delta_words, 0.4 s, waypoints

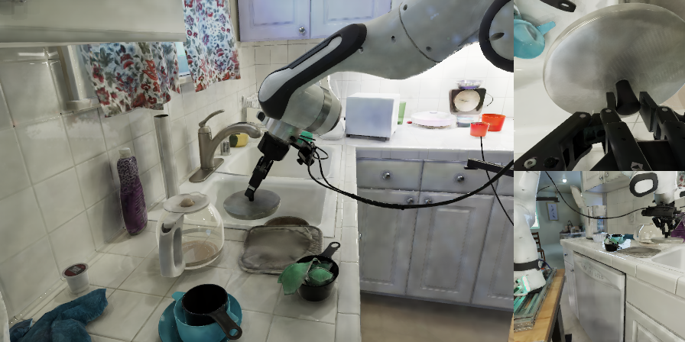R -33 360 812, -48 88 2, -18 -8 -98, 23. Camera 464, -2 35 94, 100 5 0

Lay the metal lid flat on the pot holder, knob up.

R right 67 down 17 near 112 tipnear 2 tipleft 2 close 23
